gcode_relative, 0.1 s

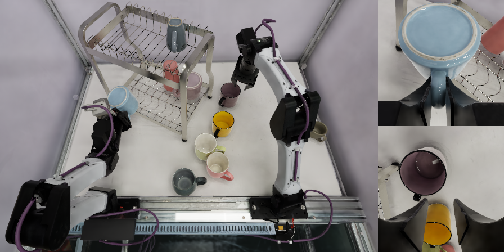R 464 -200 158, 39 -10 -92, -37 -93 -6, 39. L 341 282 140, 98 9 -17, 13 -95 29, 15. Camera -126 2 848, 50 2 -87, 0 -100 -2

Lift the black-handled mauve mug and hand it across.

T1 G91 G1 X-0.1 Y0.0 Z-0.6 A0.0 B0.0 C0.0 S40.2
T2 G91 G1 X0.0 Y0.0 Z0.0 A0.1 B-0.1 C0.1 S0.0
